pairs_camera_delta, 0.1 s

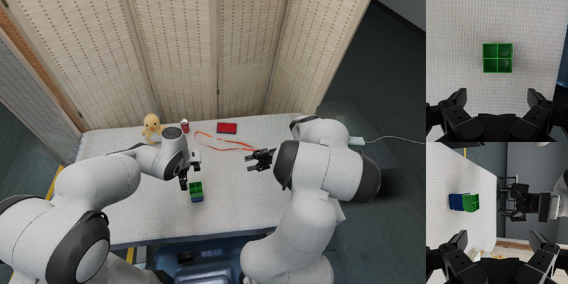R 152 99 987, -96 26 13, -26 -57 -78, 85. L -129 171 1002, 3 62 78, 15 77 -62, 85. Camera 1078, -2 -62 -79

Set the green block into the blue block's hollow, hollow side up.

R: position x=+0 y=+0 z=+0 grip=+1 | L: position x=+1 y=+0 z=+0 rotation rx=+0.1 ry=-0.4 rz=-0.1 grip=+1
